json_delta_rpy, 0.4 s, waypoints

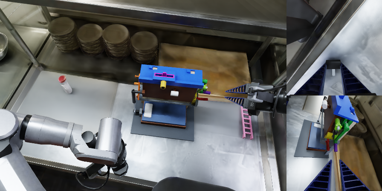R 524 -181 222, 27 81 -53, 89 0 45, 19. L 244 182 17, -4 3 -100, 75 66 -2, 33. Camera 95 54 851, 50 10 -86, 19 -98 0

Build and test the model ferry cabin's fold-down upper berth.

{"right": {"position": {"x": 0.0, "y": -0.1, "z": 0.0}, "rotation": {"roll": -0.1, "pitch": -0.1, "yaw": 0.0}, "grip": 0.18}, "left": {"position": {"x": 45.6, "y": -34.2, "z": 94.4}, "rotation": {"roll": -18.5, "pitch": 11.2, "yaw": 11.8}, "grip": 0.00}}
